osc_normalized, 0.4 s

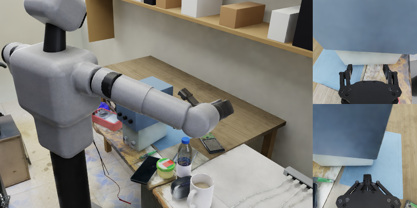R 384 -249 86, 12 79 -60, 99 -16 -2, 0. L 351 -29 92, -9 -87 -48, -99 15 -8, 72. Camera -657 -843 831, 74 49 -47, 56 -83 1

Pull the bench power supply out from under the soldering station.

[-0.272, 0.066, 0.031, 0.024, -0.010, -0.017, 1.00, 0.007, -0.012, -0.006, 0.001, 0.013, 0.013, -1.00]
